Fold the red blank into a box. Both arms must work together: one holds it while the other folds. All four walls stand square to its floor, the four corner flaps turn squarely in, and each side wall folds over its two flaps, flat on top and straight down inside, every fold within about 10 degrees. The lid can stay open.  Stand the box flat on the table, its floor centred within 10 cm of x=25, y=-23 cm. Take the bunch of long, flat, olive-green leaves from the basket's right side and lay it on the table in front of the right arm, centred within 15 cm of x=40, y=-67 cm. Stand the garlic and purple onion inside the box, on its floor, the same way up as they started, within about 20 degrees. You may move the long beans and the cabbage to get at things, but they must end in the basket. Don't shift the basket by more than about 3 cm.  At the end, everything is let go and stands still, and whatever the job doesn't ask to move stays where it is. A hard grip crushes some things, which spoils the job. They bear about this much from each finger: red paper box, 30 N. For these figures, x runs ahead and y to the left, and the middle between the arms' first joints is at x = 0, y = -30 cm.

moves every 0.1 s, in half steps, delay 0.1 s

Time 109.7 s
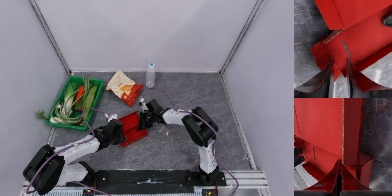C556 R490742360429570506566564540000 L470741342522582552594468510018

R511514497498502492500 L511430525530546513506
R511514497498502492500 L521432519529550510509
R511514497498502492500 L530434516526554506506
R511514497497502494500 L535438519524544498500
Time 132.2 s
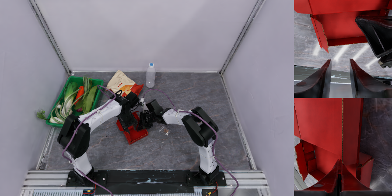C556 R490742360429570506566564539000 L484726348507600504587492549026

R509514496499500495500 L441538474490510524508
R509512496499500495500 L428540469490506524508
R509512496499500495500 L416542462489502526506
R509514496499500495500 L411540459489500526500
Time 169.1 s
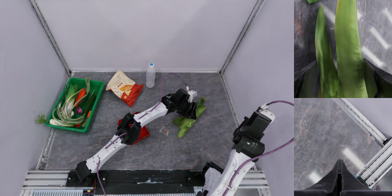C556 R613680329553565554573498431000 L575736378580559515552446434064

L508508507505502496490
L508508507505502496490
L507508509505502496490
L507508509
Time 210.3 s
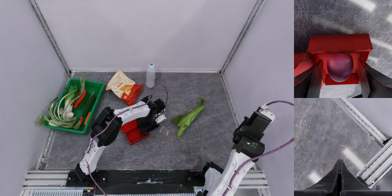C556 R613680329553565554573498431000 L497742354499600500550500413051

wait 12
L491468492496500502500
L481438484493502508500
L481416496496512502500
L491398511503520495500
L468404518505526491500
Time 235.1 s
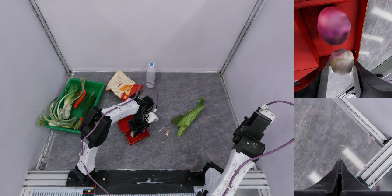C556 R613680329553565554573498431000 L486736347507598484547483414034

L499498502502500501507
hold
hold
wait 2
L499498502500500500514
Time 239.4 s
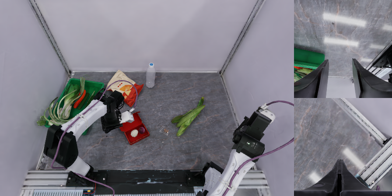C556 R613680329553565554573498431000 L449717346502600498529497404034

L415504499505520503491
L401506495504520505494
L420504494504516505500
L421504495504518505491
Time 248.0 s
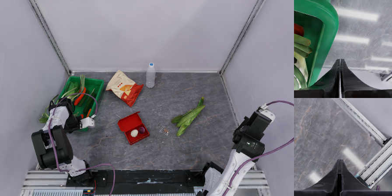C556 R613680329553565554573498431000 L398732347501600502523501403000

L529420447487500487500
L539404470494502483500
L548408482498498471521
L554420483497496461521
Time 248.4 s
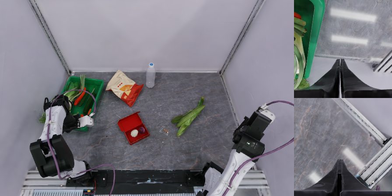C556 R613680329553565554573498431000 L401719344504600503522502403001

L561436483496494456540
L569444485496494451523
L569448485496492449538
L569448490496492449523
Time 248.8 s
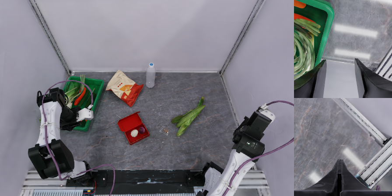C556 R613680329553565554573498431000 L409707346521597509523504403044

L553450497498492457538
L538456502497492466523
L523474497494492475516
L514492492491494481500
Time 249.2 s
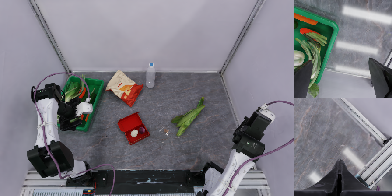C556 R613680329553565554573498431000 L415698349535592515524507403085

L508506486488494486500
L506510485487494487500
L503508488487494490500
L503508488487496490500
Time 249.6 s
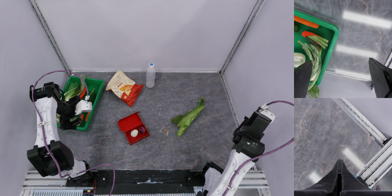C556 R613680329553565554573498431000 L417697349539591515525506403085

L502508489490496494500
L501504494493498496500
L502498497
hold
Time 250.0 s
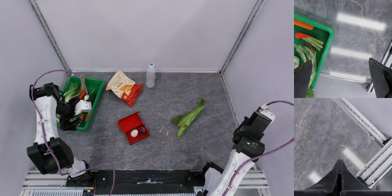C556 R613680329553565554573498431000 L417698347541590512527500404085

hold
hold
hold
hold
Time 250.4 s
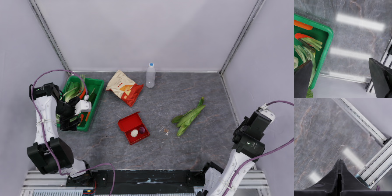C556 R613680329553565554573498431000 L417698347542590511527499404085

hold
hold
hold
hold
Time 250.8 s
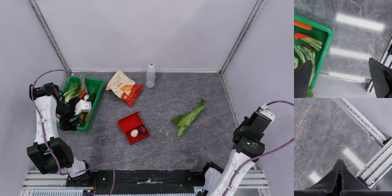C556 R613680329553565554573498431000 L417698347542590511527499404085

hold
hold
hold
hold
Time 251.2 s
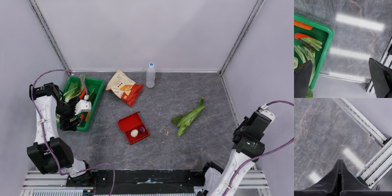C556 R613680329553565554573498431000 L417698347542590511527499404085

hold
hold
hold
hold
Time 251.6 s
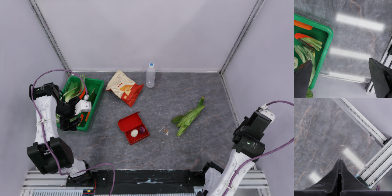C556 R613680329553565554573498431000 L417698347542590511527499404085

done
